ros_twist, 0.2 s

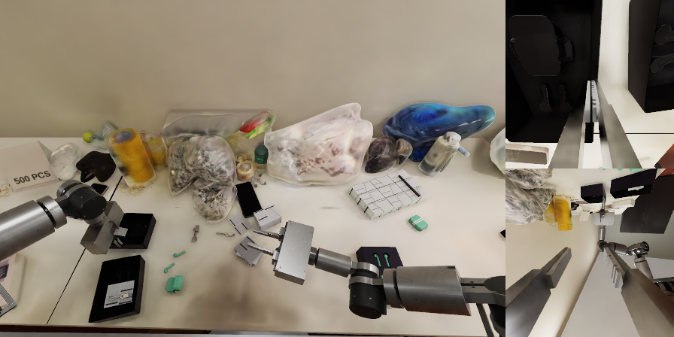R 389 8 206, 31 95 0, -95 31 0, 37. L 448 479 48, -1 0 -100, -100 0 1, 2. Base. Camera 81 -3 828, 68 2 -74, 1 -100 -2

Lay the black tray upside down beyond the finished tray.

right_twist: {linear: {x: 0.000, y: 0.000, z: 0.000}, angular: {x: 0.00, y: 0.00, z: 0.00}}
right_gripper: {position: 0.036}
left_twist: {linear: {x: 0.004, y: 0.000, z: -0.007}, angular: {x: 0.00, y: 0.00, z: 0.00}}
left_gripper: {position: 0.000}
cmd_vel: {linear: {x: 0.000, y: 0.000}, angular: {z: 0.00}}
